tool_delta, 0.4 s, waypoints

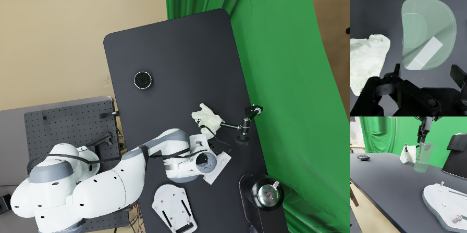R 91 1178 -116, -2 100 -1, -63 -2 -78, 84. Camera 1379, 0 100 4, 100 0 0

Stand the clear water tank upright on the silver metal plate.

R539500513502500500500
